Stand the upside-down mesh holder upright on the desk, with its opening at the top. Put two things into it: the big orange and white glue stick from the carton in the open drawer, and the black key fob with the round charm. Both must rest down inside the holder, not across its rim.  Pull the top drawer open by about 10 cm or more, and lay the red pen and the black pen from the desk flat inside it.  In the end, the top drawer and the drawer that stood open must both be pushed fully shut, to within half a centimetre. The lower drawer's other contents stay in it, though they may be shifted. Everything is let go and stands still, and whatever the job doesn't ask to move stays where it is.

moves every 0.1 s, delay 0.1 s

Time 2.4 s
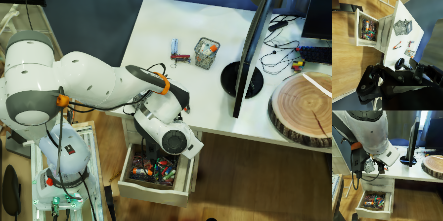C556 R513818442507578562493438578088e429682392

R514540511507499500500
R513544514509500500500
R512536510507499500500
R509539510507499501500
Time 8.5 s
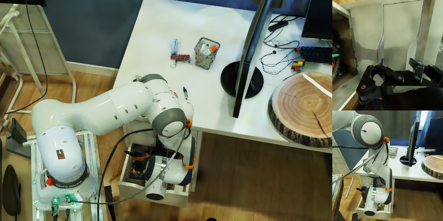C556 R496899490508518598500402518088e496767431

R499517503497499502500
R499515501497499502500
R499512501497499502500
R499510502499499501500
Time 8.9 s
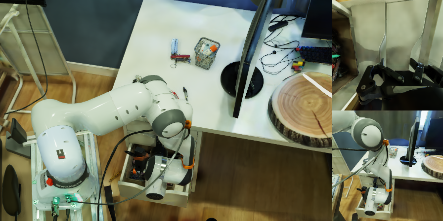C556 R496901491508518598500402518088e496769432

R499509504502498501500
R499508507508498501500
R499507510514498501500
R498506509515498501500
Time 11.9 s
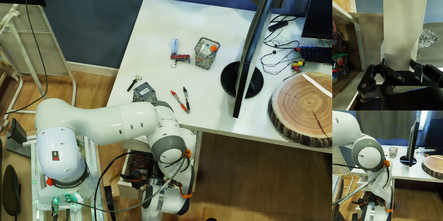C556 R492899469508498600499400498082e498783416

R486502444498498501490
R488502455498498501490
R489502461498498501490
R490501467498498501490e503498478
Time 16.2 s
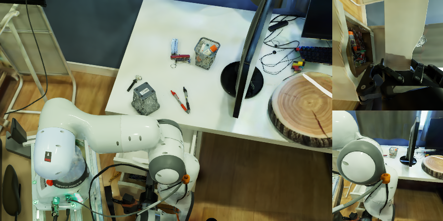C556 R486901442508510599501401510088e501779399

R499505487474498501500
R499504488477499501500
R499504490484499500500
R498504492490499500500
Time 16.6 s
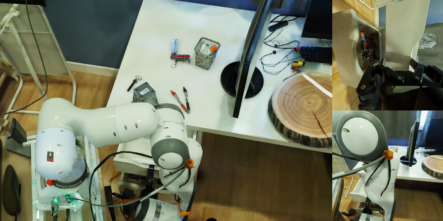C556 R486901440507533594503406533088e503765404

R498498492493499500500
R499493490493499500500
R501477488491497498500
R503461488489494496500
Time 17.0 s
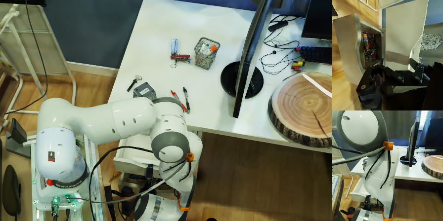C556 R485900439506537593504407537088e502758407

R505445492488489492500
R506433498487484490500
R507433507487480487500
R508438514487477486500
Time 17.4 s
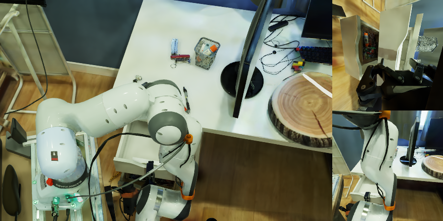C556 R487888437501545589495411545088e499744413

R512451521488475485500
R514463525488475485500e458436525
R517472526488475485500e461449522
R519478525488475485500
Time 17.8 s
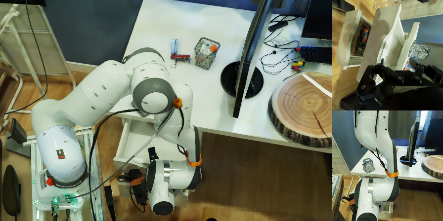C556 R490875445489556582473419552088e488723423

R521480526489475485500
R522481527489476486500
R525482528489476486500
R528483528488476486500
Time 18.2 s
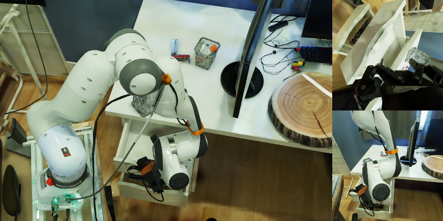C556 R495869454479567571448431550088e477712431

R530483529488476485500
R531483530489476485500
R531483531489477485500
R531484531489477485500
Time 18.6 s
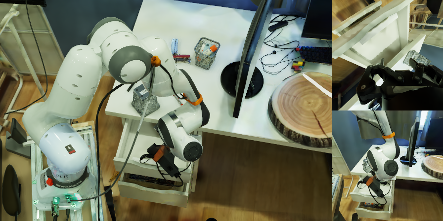C556 R500865462474576559431442543088e469707435

R532484531489477485500
R532484531489477485500
R533484532489477485500
R533485532489477484500
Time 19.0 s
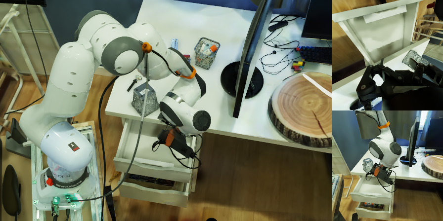C556 R506861471472585545416456531088e463704439

R532489533489477484491
R530493534489477484491
R527500535489477484487
R525507536489477484494
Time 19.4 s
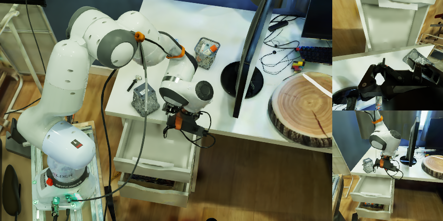C556 R512857482477593529405473512078e457704444

R525514537488477484490
R525519538488477484495e495527534
R526520537488478485490e495529534
R525519534490480486494
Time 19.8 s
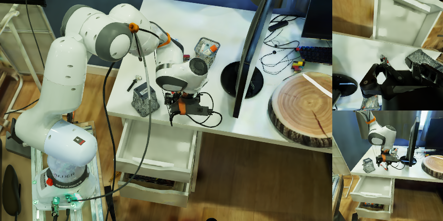C556 R514859492485598515401486492066e453708450

R524516531492483488495
R521512522494488491500
R521510518495490492500
R521508515495491492500
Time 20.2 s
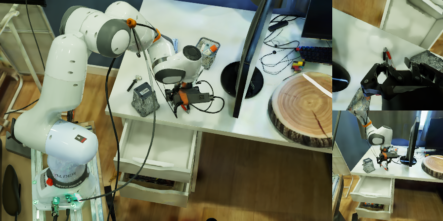C556 R515862499490599508402492481061e451712456

R521507515495492493500
R519506516496492493500
R518506516496492493500
R517506513496494494500
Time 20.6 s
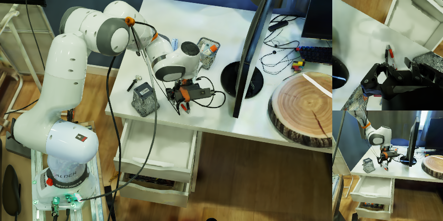C556 R517863502494600505403495475061e450714458

R517506513496494494500
R517506513496494494500
R516505512497494494500
R516504510497495495500
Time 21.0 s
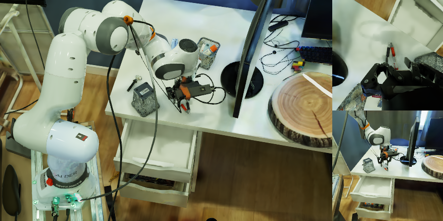C556 R517864504496600502404497471061e449716460

R515503508498496496500
R515502507498497496500
R515502506498498496500
R514502506498498496500
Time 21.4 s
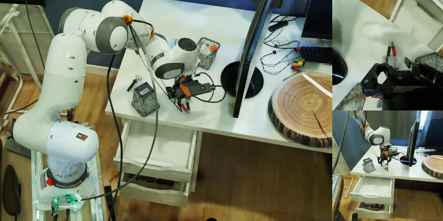C556 R518864504498600501405498469061e449717461

R512503506499498497500
R507503505
R504502503
hold
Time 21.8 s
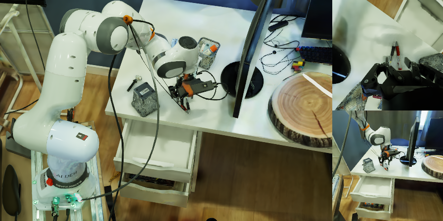C556 R521865506500600500405500467061e449719462

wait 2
R499498499
R498499499
R498499499
R498499499
R498499499
R498499499
R498499499
R498499499
R498499499
R498499499
R498499499
R498499499
R498498500
R499498500
R499498501
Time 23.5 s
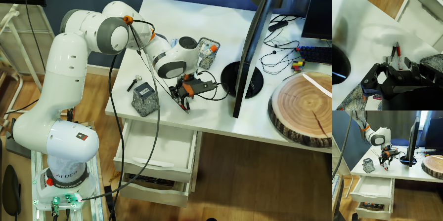C556 R521865506500600500405500467061e449719463

R499498501
hold
hold
hold
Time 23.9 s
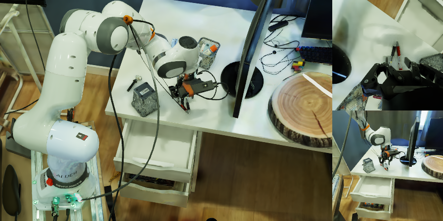C556 R521865506500600500405500467061e449719462

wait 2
R499504501
R499507501
R499511501
R500513501
R501515501
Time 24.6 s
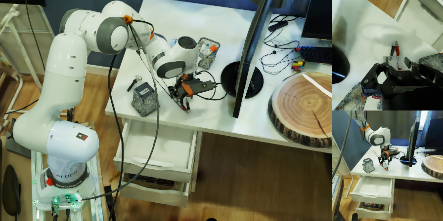C556 R520865506500600500406500467061e449719462

R503516501
R504518501500502500500
R505518501
R505516502
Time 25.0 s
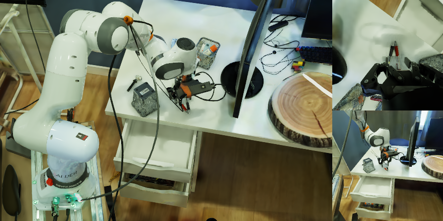C556 R519867506500600500406500467061e449720463

R506513504
R506511505
R507509505
R507509505
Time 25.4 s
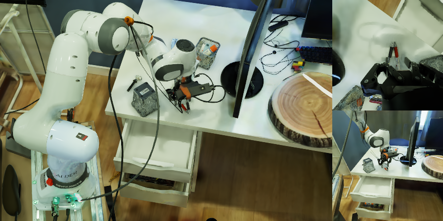C556 R519869505500600499406500467061e449721463

R507509505
R507508505
R505507504
R503504503
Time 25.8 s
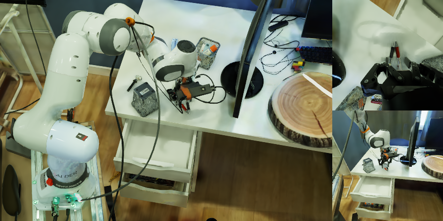C556 R520870506500600500405500469061e450722464

R501502502
hold
R499498500
R499498499
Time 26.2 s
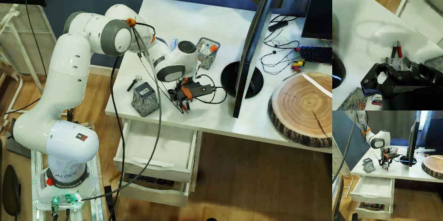C556 R521872507500600500405500469061e451723465

R499498499
R499498498
R499498498
R499498498
R499498498
R499498498
R499498499
R498498499
R498498499
R498498499
R498498499
R498498499
R498498499
R498499499
R499499499500500501460
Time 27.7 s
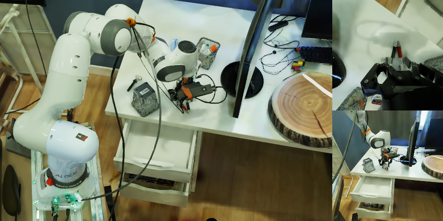C556 R521871506500600500405500469061e451723464

R499500499500500500460
R499500500500500500460
R499501500500500500460
R500501501500500500462
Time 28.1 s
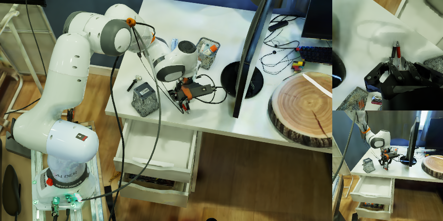C556 R520871506500600500405500468034e451723464

R500501501500500500471
R500501501500500500477
R500501501500500500477
R500501501500500500477
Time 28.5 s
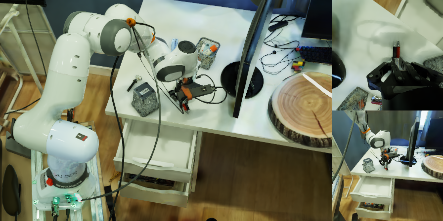C556 R520871506500600500405500468023e450722464

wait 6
R500497500
R500494500
R500486500
R500478499500501500490
R498468494500505501490
R496460488499508502490
R493459482499512503490
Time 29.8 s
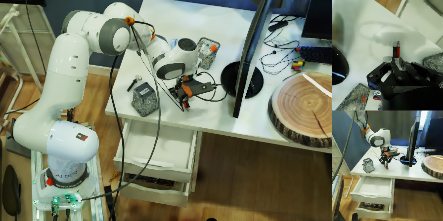C556 R521866507500600502404501470023e449719462

R491460479499514503490
R491468480499513503490
R491476482498511502490
R493484486498508502490
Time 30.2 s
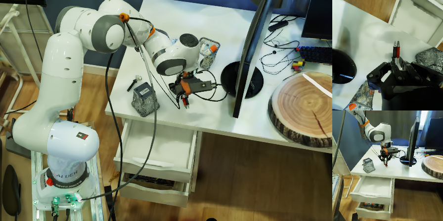C556 R520857504498600503402499480023e447713459

R494490489498505501490
R496494492497503501490
R498495493497503500490
R499495494498502500490
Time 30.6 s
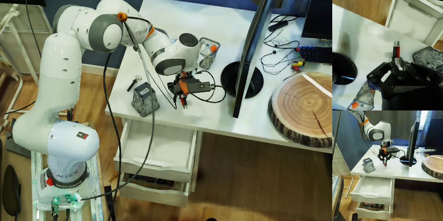C556 R518855503497600503401498483023e446711457

R500495494498502500490
R500495494
R500496496
R500497497
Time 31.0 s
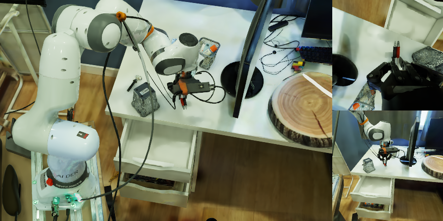C556 R518855502497600502401498485023e445710457

R500498499
hold
hold
hold
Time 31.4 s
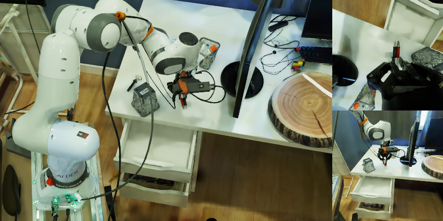C556 R518854501497600502401498486023e445710457

hold
R500500496500502500490
R499499493500504500490
R497496483500510501490
R496492475501515502490
R494488466502520503490
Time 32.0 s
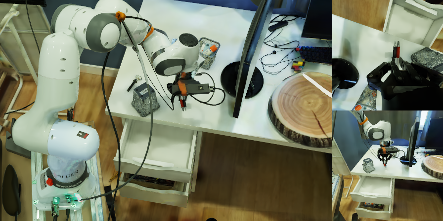C556 R518854498497600501400497491023e445709456

R492485460503524503490
R490483457503527504490
R489483457504528504490
R488484459504529504490
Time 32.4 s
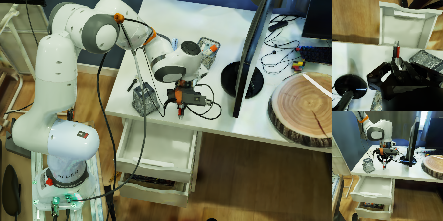C556 R517851483494600501402494517023e444703450

R487486461504529503490
R486495466504529503490
R486503471505529502490e503488480
R486516477504529502490e508497492
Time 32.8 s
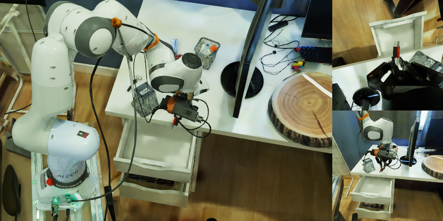C556 R512849472490599504409489540023e444698444

R488526481503529501490
R489535485503529500490
R491541486502529499490
R495548486500526499490
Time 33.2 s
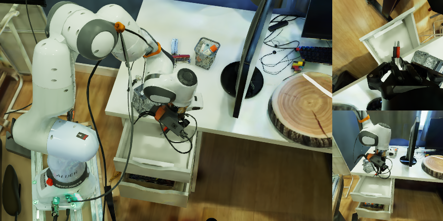C556 R505855466486598511425483564023e446698443

R499553486499522499490
R504546489499515498490
R509548492499510497490
R514551496499507496490
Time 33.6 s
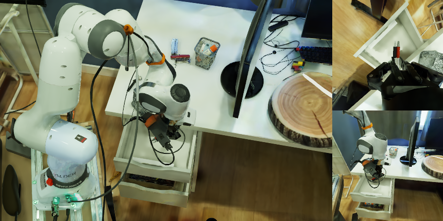C556 R499867462486598514442480579023e451705449

R515554497499505496490
R515559497499503496490e535550523
R515563496499502496490e536554522
R515563497499501496490
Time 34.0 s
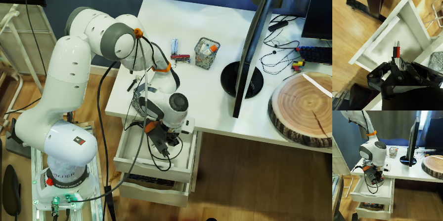C556 R499879463486598515445480581023e457714454

R515554496498501496490
R514550496498500496490
R512544497498500496490
R511540497499500496490
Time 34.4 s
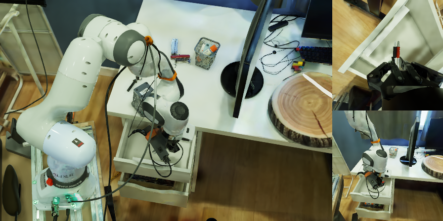C556 R500890463486598515445480581023e462723458

R510536496499501496490
R510532495499501496490
R510528494499501496490
R509526494498501496490
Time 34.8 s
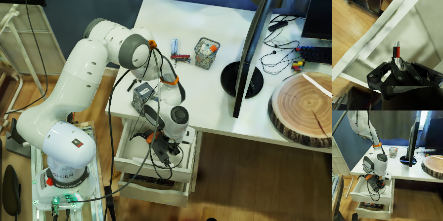C556 R501897463486598515445480581023e465730460

R508524494498501496490
R507524494498501496490
R507524494499501496490
R507522493499501496490
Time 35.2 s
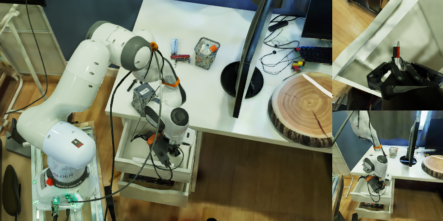C556 R501900463487598515445480581022e465733461

R507519493499501497490
R507516492498501497490
R506514493498501497490
R505513493498501497490
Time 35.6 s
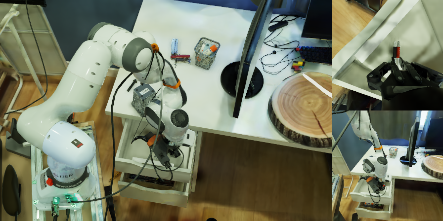C556 R501902463487598515445480581022e466735462

R505513493498501497490
R504512494499501497490
R503509495
R502505497
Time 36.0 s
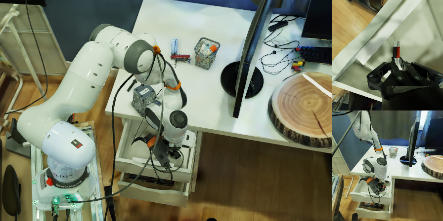C556 R502905462490598514445483582022e468737461

R502501500
R501498502
R500497502
R499497501
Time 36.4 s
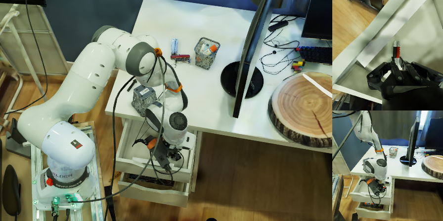C556 R503906462490599514445483582022e468738461

R499497500
R499497500
R499497500
R499497500
R499497500
R499497500
R499497500
R498497500
R498498499
R498498499
R498499499
